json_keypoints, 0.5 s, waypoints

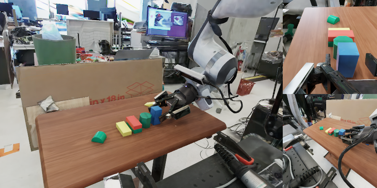R 553 -24 34, 0 92 -39, 100 0 1, 59. Camera 121 301 339, 78 -47 -40, -49 -87 8
{"arm": {"points": [553.1, -135.2, 80.1, 513.8, -24.6, 33.2, 593.0, -24.4, 34.3]}}

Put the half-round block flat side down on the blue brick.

{"arm": {"points": [531.9, -62.1, 170.3, 509.2, 35.9, 93.9, 587.1, 22.1, 94.0]}}
